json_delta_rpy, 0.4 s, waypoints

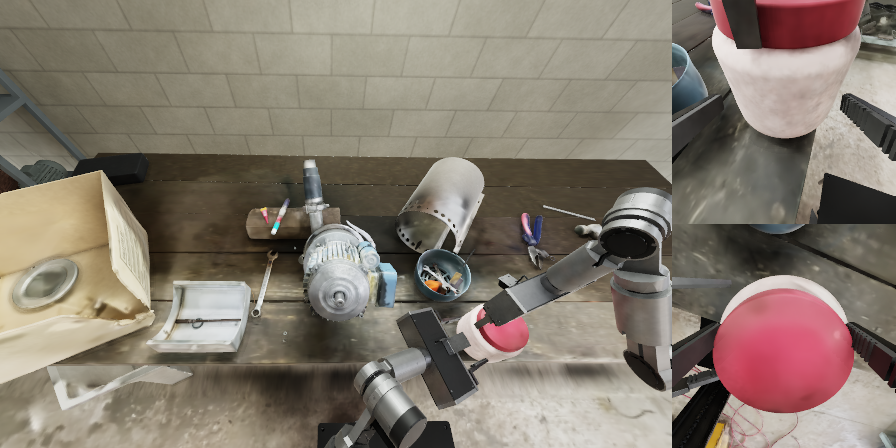R 367 -159 131, -1 1 -100, 34 -94 -1, 90. L 331 -105 84, 28 -82 -50, -95 -32 0, 88. Camera 204 208 701, 59 -2 -81, -1 -100 2

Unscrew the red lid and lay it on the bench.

{"right": {"position": {"x": 0.9, "y": -0.6, "z": -4.9}, "rotation": {"roll": 0.2, "pitch": 0.0, "yaw": 0.0}, "grip": 0.65}, "left": {"position": {"x": 0.6, "y": -2.9, "z": -1.7}, "rotation": {"roll": -0.1, "pitch": -0.4, "yaw": -0.1}}}
